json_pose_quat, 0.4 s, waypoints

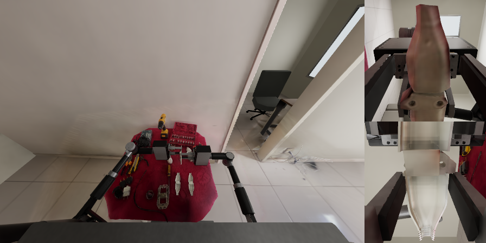R 493 0 152, 0 100 0, 0 0 -100, 30. L 530 16 153, 1 -100 0, 0 0 100, 46. Base. Camera 139 1 718, 77 0 -63, 0 -100 0
{"right": {"position": [0.493, 0.000, 0.152], "rotation": [0.707, -0.707, 0.002, -0.001], "gripper": 0.030}, "left": {"position": [0.530, 0.016, 0.153], "rotation": [0.707, 0.707, 0.003, 0.002], "gripper": 0.046}, "base": [0.000, 0.000, 0.000]}

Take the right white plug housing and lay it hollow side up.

{"right": {"position": [0.491, -0.008, 0.154], "rotation": [0.708, -0.706, -0.002, 0.001], "gripper": 0.000}, "left": {"position": [0.530, 0.025, 0.153], "rotation": [0.708, 0.706, 0.003, 0.001], "gripper": 0.042}}
